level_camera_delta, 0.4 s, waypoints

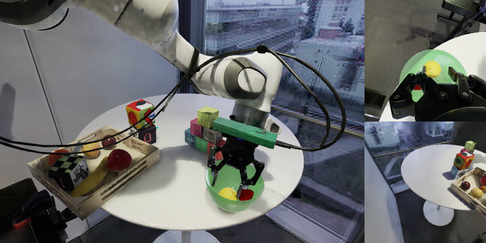R 113 421 405, -28 89 -37, -87 -7 49, 63. Camera 483, 0 48 88, 100 0 0

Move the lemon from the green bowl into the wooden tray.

R505528496497505502499
